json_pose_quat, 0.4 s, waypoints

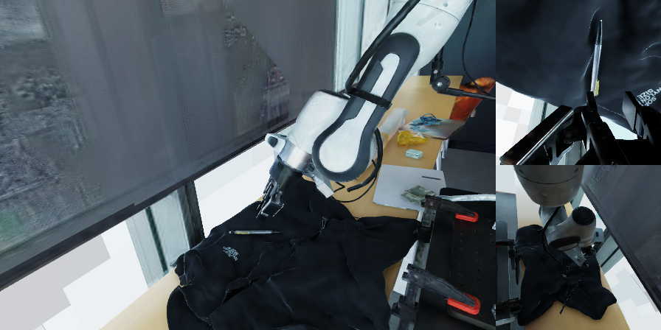R 699 91 93, 43 25 -87, -53 85 -2, 32. Camera 328 571 511, 58 -70 -41, -79 -61 -9
{"arm": {"position": [0.699, 0.091, 0.093], "rotation": [0.247, -0.270, 0.929, 0.061], "gripper": 0.032}}

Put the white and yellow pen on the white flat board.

{"arm": {"position": [0.706, 0.089, 0.082], "rotation": [0.249, -0.247, 0.934, 0.067]}}
